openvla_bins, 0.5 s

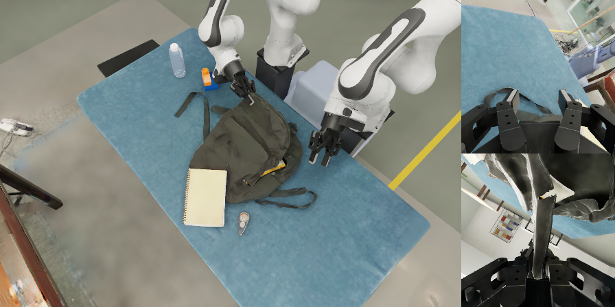R 79 -207 1135, 49 86 -12, 66 -28 70, 10. L 293 23 975, -31 93 19, -82 -16 -55, 52. Camera 1093, 0 -46 -89

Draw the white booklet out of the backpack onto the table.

107 137 106 157 160 112 0 107 94 168 130 159 161 157
